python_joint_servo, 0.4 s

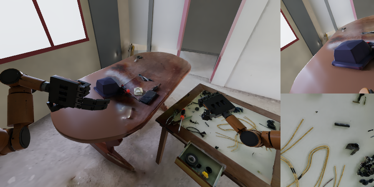R joints 119 -40 21 70 -79 -55 -46, 729 -465 112, 26 -9 -96, -91 32 -27, 66, tips -95 -71 152, -114 -138 154, -90 -157 152, -37 -90 42, -19 -109 35. L joints -111 -68 -134 95 -97 -118 -51, 630 314 305, 85 0 -53, 16 -95 27, 151, tips -94 46 167, -183 208 115, -160 232 110, -37 91 42, -19 109 35. Torso joints 500. Base. Camera 91 -2 739, 80 0 -60, 2 -100 1
right.servo_j([2.069, -0.693, 0.366, 1.213, -1.378, -0.952, -0.799])
right.gripper.move(0.066)
right.move_thumb(-0.095, -0.071, 0.152)
right.move_index(-0.114, -0.138, 0.154)
right.move_middle(-0.090, -0.157, 0.152)
right.move_ring(-0.037, -0.090, 0.042)
right.move_little(-0.019, -0.109, 0.035)
left.servo_j([-1.937, -1.185, -2.339, 1.659, -1.690, -2.055, -0.892])
left.gripper.move(0.151)
left.move_thumb(-0.094, 0.046, 0.167)
left.move_index(-0.183, 0.208, 0.115)
left.move_middle(-0.160, 0.232, 0.110)
left.move_ring(-0.037, 0.091, 0.042)
left.move_little(-0.019, 0.109, 0.035)
torso.move(0.500)
base.move(0.000, 0.000, 0.000)

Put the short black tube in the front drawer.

right.servo_j([2.152, -0.578, 0.226, 1.174, -1.595, -0.872, -0.455])
right.gripper.move(0.065)
right.move_ring(-0.038, -0.091, 0.042)
left.move_index(-0.183, 0.207, 0.115)
